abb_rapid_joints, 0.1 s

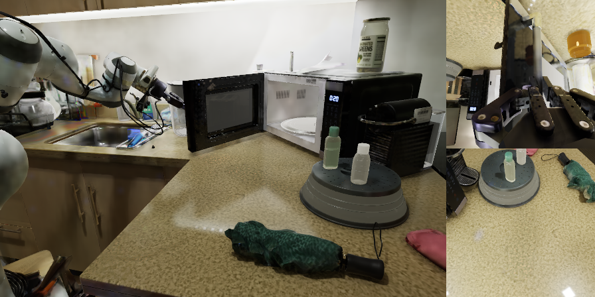R joints 74 59 -57 -68 -9 124 83, 715 395 181, 65 -49 -58, 59 80 -2, 15. Camera 92 -514 392, 62 71 -33, 74 -67 -3
MoveAbsJ [74.3,59.4,-56.9,-68.0,-8.5,124.0,83.1], vmax, fine, tool0;
g_MoveTo 15.3;

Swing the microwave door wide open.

MoveAbsJ [72.5,61.6,-56.3,-62.5,-7.7,121.5,84.0], vmax, fine, tool0;
g_MoveTo 0.0;
